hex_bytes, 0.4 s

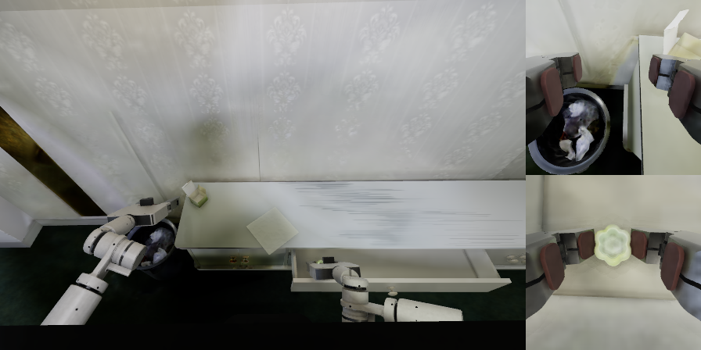R 233 1114 383, 0 91 42, 100 -1 1, 42. L -444 901 588, -2 69 72, 100 1 2, 102. Base. Camera 983, -2 78 63, 100 2 0

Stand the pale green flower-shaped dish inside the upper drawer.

7E07FE85E800800800971800800800800800800000800800800
